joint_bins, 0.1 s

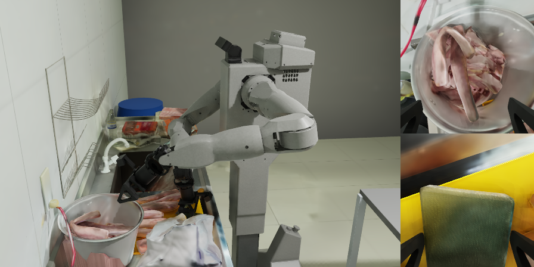R joints -54 3 91 82 25 -15 83, 328 289 44, -17 5 -98, 33 94 -1, 89. L joints 51 92 -62 -103 83 33 7, 588 520 299, 68 -20 -70, -30 -95 -1, 88. Torso joints -135. Base. Camera 499 1722 950, -13 -93 -34, -99 14 0

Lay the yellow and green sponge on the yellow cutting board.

127 128 127 130 127 127 130 255 128 128 128 128 128 128 128 255 128 128 128 128
